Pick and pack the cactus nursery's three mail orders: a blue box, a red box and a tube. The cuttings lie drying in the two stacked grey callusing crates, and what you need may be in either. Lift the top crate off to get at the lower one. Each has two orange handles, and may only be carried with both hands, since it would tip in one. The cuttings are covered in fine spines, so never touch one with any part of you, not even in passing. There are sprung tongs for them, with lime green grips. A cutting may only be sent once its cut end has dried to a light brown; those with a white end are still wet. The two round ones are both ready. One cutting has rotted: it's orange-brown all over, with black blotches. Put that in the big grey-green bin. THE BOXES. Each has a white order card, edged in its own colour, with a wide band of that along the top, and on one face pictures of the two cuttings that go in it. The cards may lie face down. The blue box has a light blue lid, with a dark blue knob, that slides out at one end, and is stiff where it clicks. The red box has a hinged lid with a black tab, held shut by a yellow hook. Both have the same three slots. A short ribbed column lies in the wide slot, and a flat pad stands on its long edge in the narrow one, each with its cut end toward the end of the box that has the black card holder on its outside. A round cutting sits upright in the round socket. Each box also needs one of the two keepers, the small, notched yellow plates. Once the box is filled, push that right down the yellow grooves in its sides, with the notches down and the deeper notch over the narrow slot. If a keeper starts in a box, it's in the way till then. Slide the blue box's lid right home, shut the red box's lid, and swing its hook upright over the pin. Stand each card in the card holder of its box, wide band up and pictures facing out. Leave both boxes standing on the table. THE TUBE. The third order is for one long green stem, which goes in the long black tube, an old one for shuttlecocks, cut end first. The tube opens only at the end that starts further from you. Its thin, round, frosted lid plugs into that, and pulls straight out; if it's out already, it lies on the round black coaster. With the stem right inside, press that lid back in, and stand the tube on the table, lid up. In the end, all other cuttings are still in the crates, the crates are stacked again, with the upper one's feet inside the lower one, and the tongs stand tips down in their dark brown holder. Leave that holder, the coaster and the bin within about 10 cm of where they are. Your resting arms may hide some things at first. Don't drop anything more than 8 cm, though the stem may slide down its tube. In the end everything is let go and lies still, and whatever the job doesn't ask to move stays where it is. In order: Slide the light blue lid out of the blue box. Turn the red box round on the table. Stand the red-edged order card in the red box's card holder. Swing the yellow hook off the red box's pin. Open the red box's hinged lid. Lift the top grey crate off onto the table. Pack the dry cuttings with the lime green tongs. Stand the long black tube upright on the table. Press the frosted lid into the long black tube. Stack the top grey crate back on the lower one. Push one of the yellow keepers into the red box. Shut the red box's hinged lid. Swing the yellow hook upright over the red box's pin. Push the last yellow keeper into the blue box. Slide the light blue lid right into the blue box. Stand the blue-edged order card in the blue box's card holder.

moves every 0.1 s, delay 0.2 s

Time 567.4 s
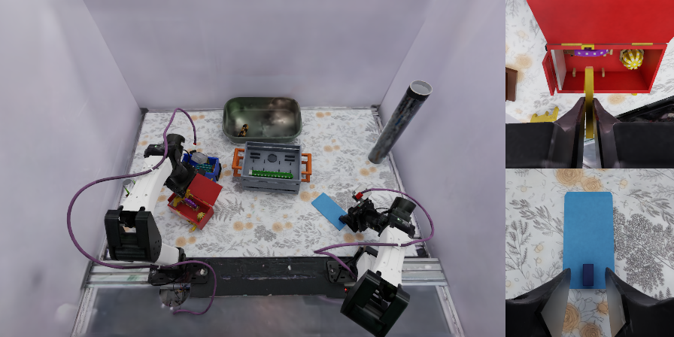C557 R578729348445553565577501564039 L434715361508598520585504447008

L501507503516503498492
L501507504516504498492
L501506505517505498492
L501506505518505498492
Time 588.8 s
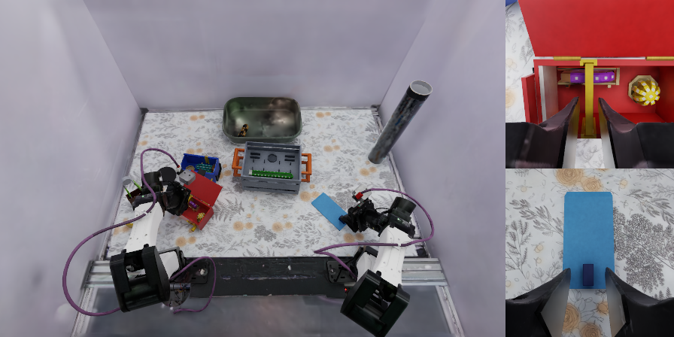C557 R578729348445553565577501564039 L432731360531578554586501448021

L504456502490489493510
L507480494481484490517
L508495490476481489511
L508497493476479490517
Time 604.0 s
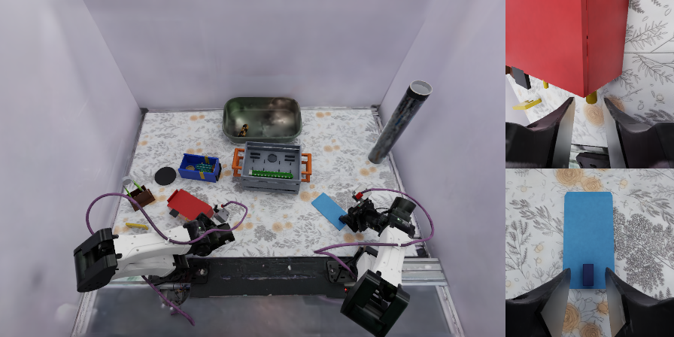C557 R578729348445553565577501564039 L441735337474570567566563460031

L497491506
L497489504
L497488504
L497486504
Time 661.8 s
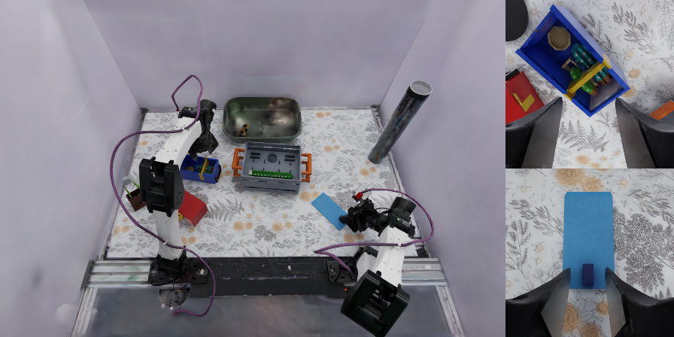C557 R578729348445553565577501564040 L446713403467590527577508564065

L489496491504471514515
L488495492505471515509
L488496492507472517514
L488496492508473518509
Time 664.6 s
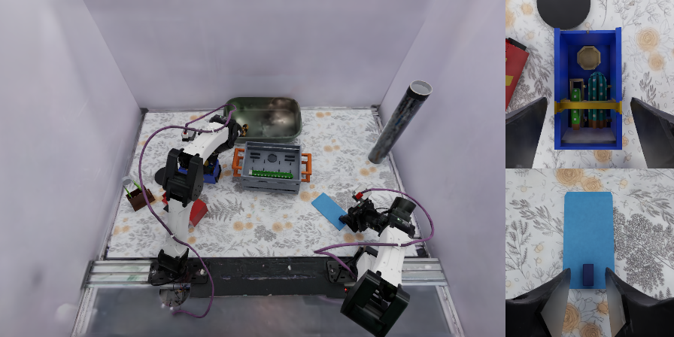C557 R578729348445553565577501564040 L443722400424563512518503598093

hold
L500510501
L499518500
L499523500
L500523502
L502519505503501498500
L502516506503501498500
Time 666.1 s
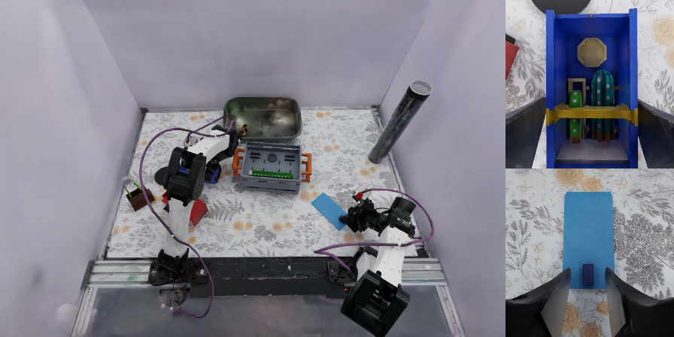C557 R578729348445553565577501564040 L442733399423563512518503598093

L501503502
L501503502
L501503502
L501502502
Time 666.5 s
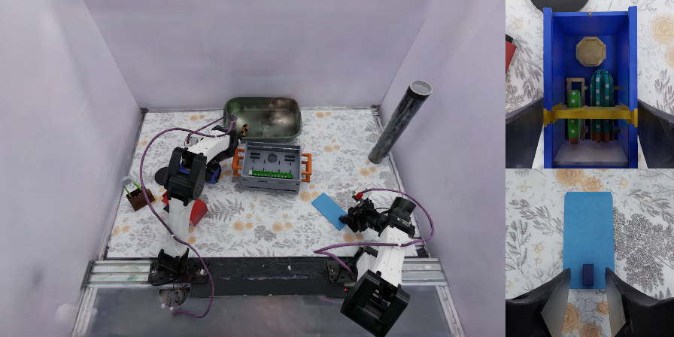C557 R578729348445553565577501564040 L442734399424563512518503598093

L501501501
hold
hold
hold
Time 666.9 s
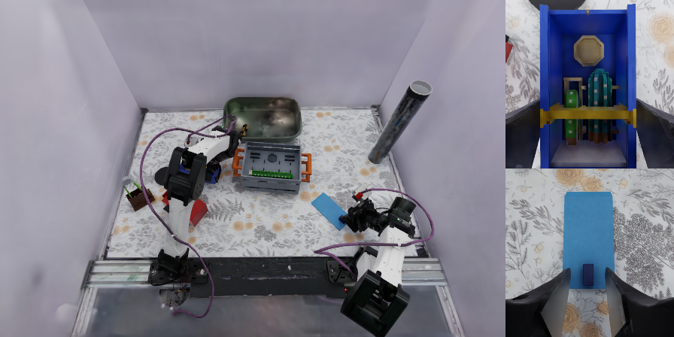C557 R578729348445553565577501564040 L443734399424563513518502598093

hold
L501499500499501499466
L501499500499501499466
L501499500499501499475
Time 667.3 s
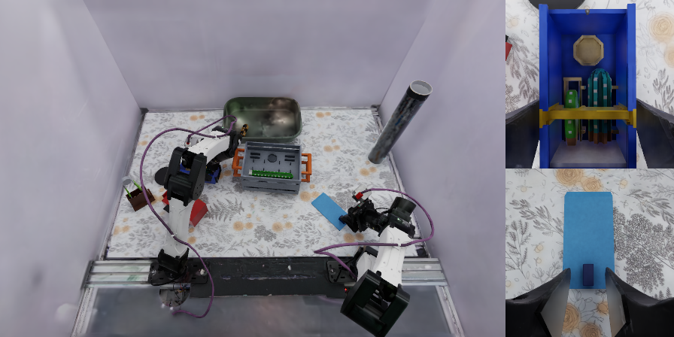C557 R578729348445553565577501564040 L443734399424563513518502598085

L501499500500500499478
L501499500500501499478
L501499500500500499478
L501488500
L501476500
L502463499500501499490
L502451499
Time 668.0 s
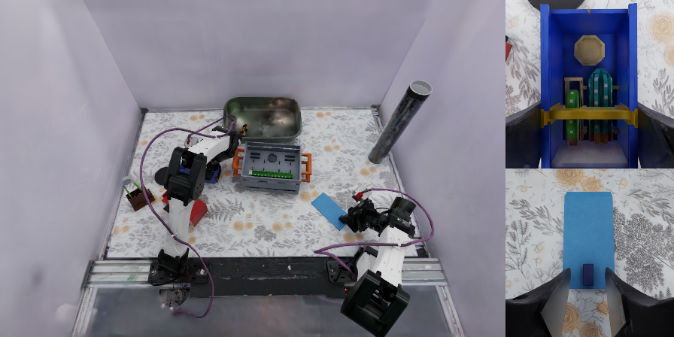C557 R578729348445553565577501564040 L443734399424564513519502598082

L502444496502507501490
L502440492503512501490
L503444486504517502490
L506451483504520502490
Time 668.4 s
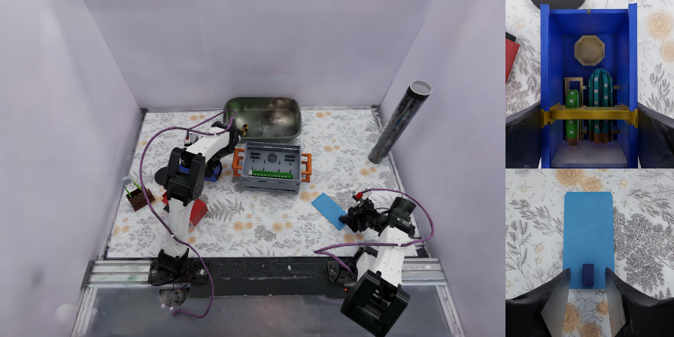C557 R578729348445553565577501564040 L444727399426566514523505597082

L507461485505521502490
L508468490505522502490
L507471493506521502490
L508471494507521502490
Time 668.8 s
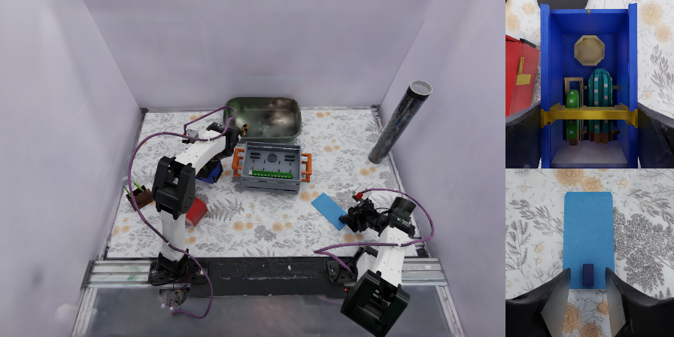C557 R578729348445553565577501564040 L446718391431567527542507590082

L509472494508521501490
L510474493508521500490
L509477492508521500490
L510479492509521499490
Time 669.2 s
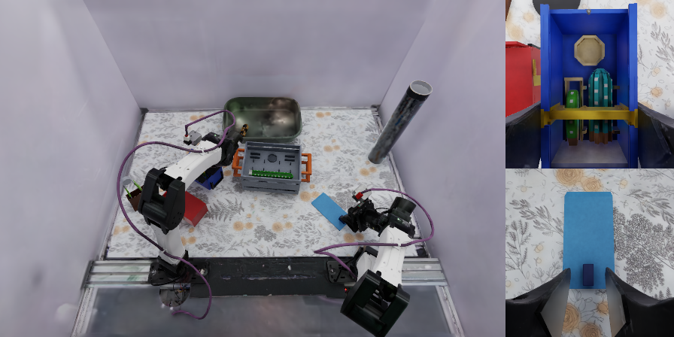C557 R578729348445553565577501564040 L448714385438567540561509579082

L511482492509521499490
L512483492509521498490
L513483493509520497490
L514483493509520497490
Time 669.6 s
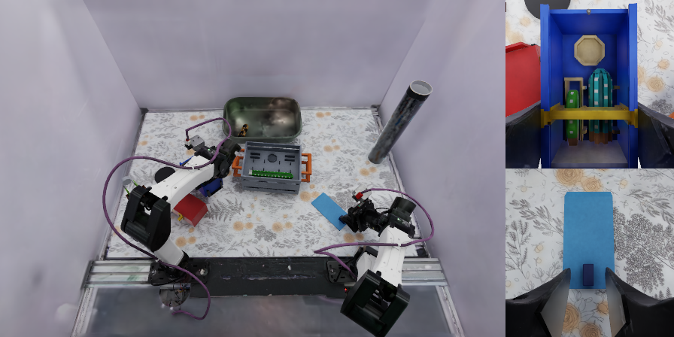C557 R578729348445553565577501564040 L449713378448568552576509564082

L514483493509520497490
L515484492509520496490
L515484492509520496490
L515484492508520496490
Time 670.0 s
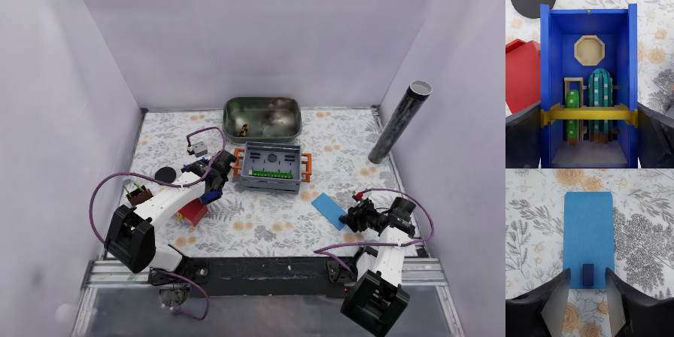C557 R578729348445553565577501564040 L451713371461568562588509546082

L516484493508521495490
L517484493508521495490
L517485492508521495490
L519484491508521495490
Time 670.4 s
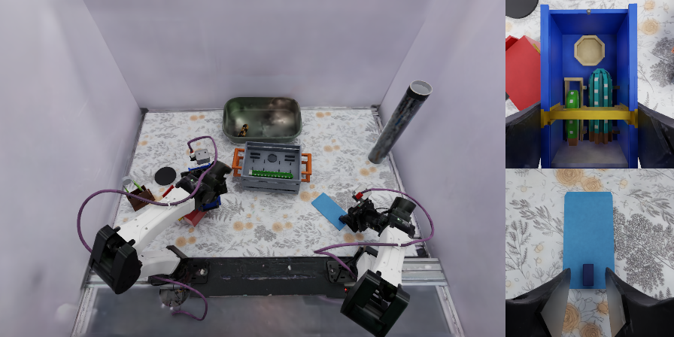C557 R578729348445553565577501564040 L453712365475569568596508527082

L519484492508520494490
L520484492508520494490
L520485493508520493490
L521486493507521493490
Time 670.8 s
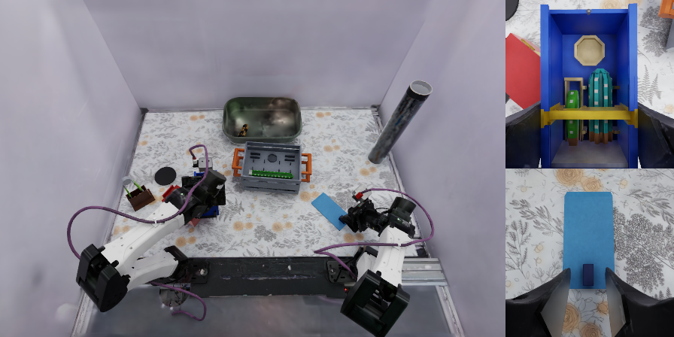C557 R578729348445553565577501564040 L455712358491569572600507506082

L523486495507521493490
L524486497507521493490
L527487499507521493490
L528487502507521492490
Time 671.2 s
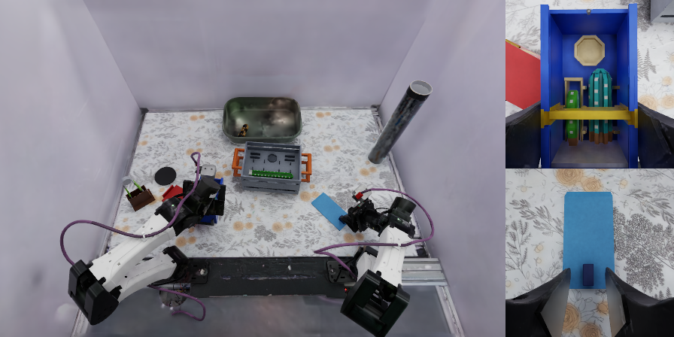C557 R578729348445553565577501564040 L457712353506570571599507485082

L530487505507522492490
L532486507507522491490
L533485508508522490490
L533484509508522490490
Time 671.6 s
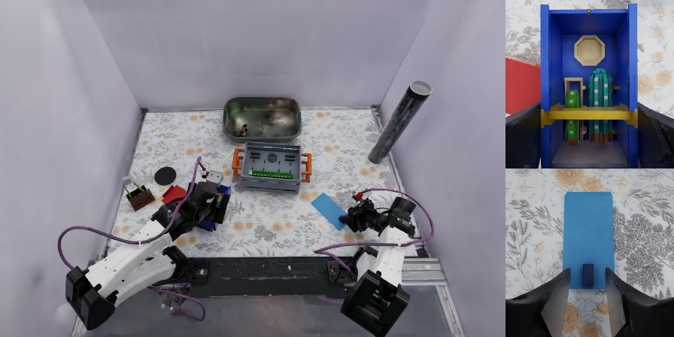C557 R578729348445553565577501564040 L461715349521572566593506464082

L532483510509522489490
L532482511509522489490
L533482511509522489490
L533481510508522489490
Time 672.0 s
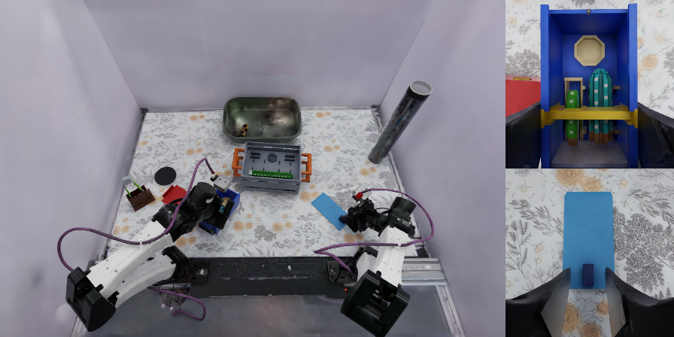C557 R578729348445553565577501564040 L466717348534573559584504446082

L534482510508523489490
L534483509508523489490
L534483509508523489490
L534484508508523489490
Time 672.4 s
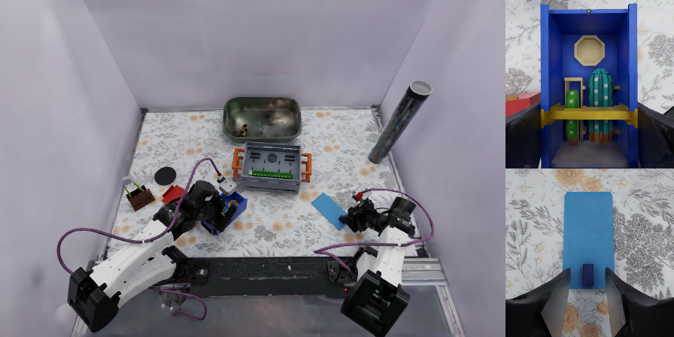C557 R578729348445553565577501564040 L470718347547573550571502430082

L534483508508523489490
L534483509507523489490
L534483508507524489490
L534482508507524488490
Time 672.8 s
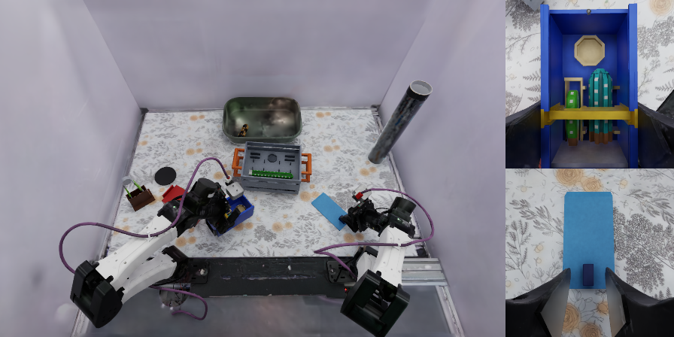C557 R578729348445553565577501564040 L475720345557573538556500417082

L535479508508524488490
L536476509508524487490
L536477511508524487490
L537477513508523486490
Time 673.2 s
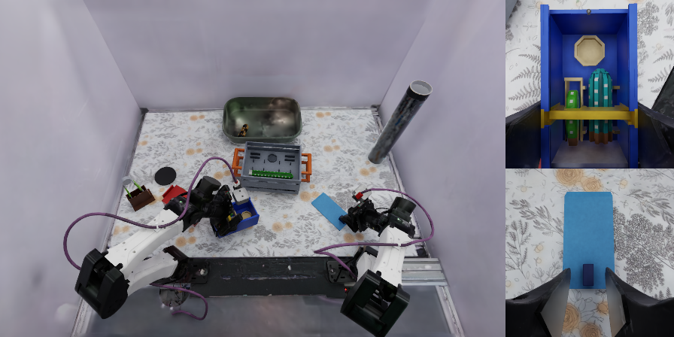C557 R578729348445553565577501564040 L479724343563574523538497407082

L538482516509522485490
L539487518509521485490
L538492520509519485490
L536494521508517485490
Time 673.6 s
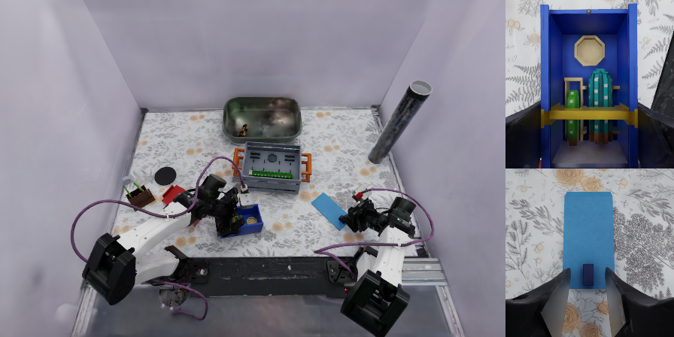C557 R578729348445553565577501564040 L484728342567574509519495402082

L535492520508514485490
L529486518507510486490
L524488514505507488490
L519490512504505490490
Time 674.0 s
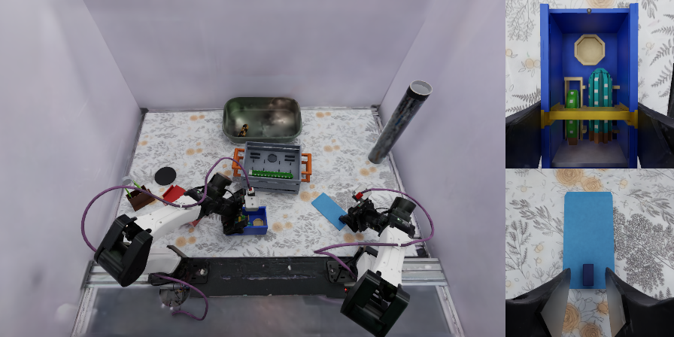C557 R578729348445553565577501564040 L489733345571571502505497400082

L518492511503504490490
L517494510503503491490
L515495508502502492490
L513497506501501492490
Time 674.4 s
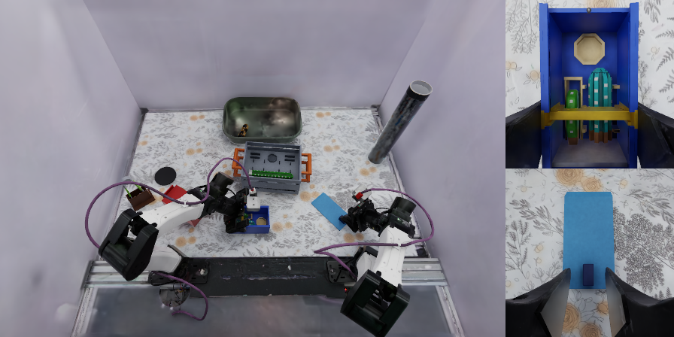C557 R578729348445553565577501564040 L491733346572569501502500400082

L511499504500501493490
L510500503500501493490
L509499503499501494490
L508499503499500495490
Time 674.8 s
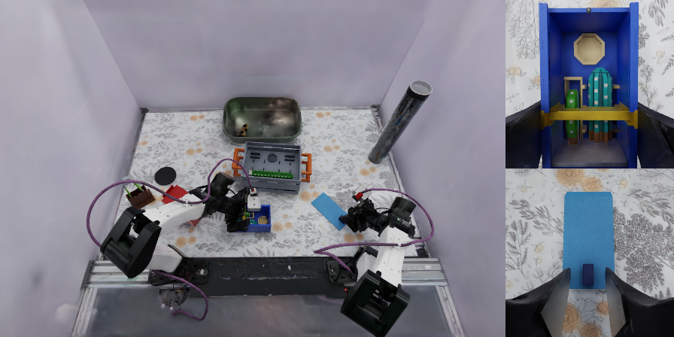C557 R578729348445553565577501564040 L492734347574567502501501400082

L507498503499500496490
L507498503499500496490
L507498503499500496490
L507498503499500496490
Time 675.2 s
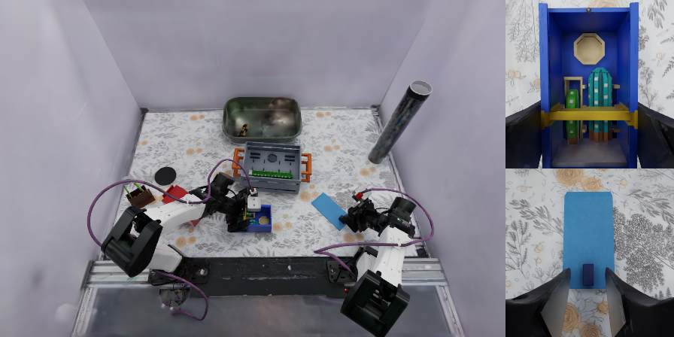C557 R578729348445553565577501564040 L492734347575567501500501400082

L506498503499500496490
L505498502499500497490
L503498501
L502498501
L501498500
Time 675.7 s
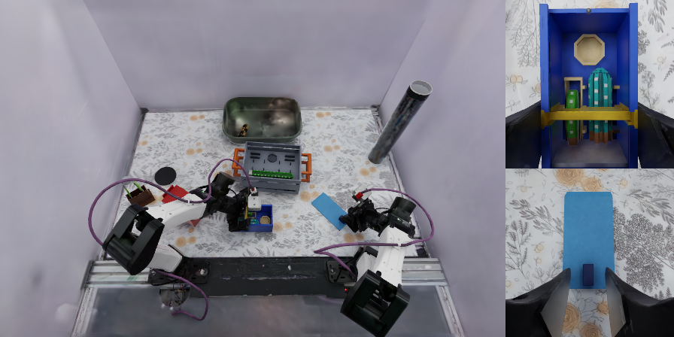C557 R578729348445553565577501564040 L494734347576565501500501400082

L501498500
R500508500 L501498500
R500515500 L501498500
R500520500 L501498500
R500520500 L501498500
R501516502
R502513503
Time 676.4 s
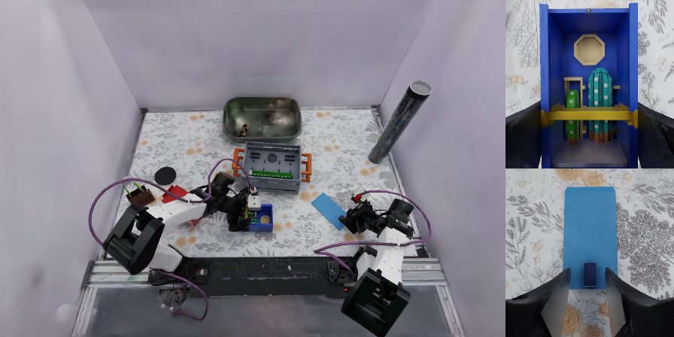C557 R578733347445554564577503564040 L494734348576565501500501400082

R502512502
R501511502
R501511501
R500511501
